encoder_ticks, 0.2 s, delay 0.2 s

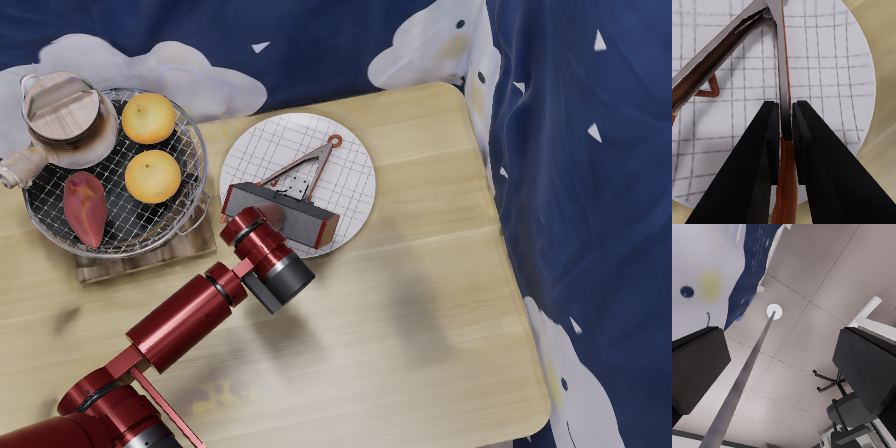R joints 137 -57 50 116 64 -123 -158, 289 -433 206, -1 0 -100, 61 -79 0, 78. L joints -112 -116 134 -51 12 57 -28, 525 65 42, 41 -26 -87, -44 -90 6, 9. Camera 48 39 1259, 35 -2 -94, -6 -100 0
3607,1401,2612,3373,2779,650,254,78,771,725,3568,1467,2187,2699,1731,9

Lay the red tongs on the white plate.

3607,1401,2612,3373,2779,650,254,78,771,724,3567,1468,2187,2699,1733,40
